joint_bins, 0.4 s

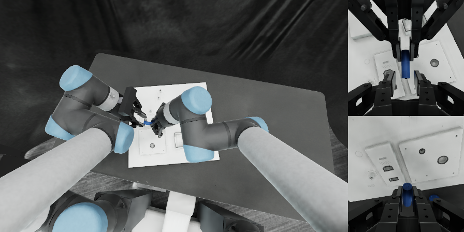R joints -161 -79 129 -150 -62 112, 359 144 105, -1 50 -87, -100 0 1, 13. L joints -191 -93 140 -143 -119 78, 361 197 114, 0 -50 -87, -100 0 0, 29. Camera 143 26 758, 37 7 -93, 18 -98 0

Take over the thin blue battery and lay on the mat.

128 128 128 128 128 128 0 126 130 129 124 128 126 86
